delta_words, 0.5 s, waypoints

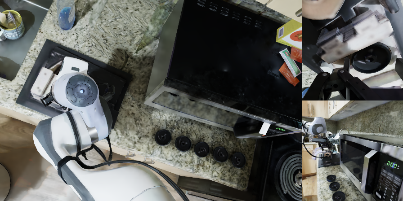R -78 916 233, -21 95 24, -80 -2 -60, 74. Camera 1006, 24 95 22, 97 -24 0

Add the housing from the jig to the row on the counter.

R right 3 down 3 away 1 tipaway 2 close 1
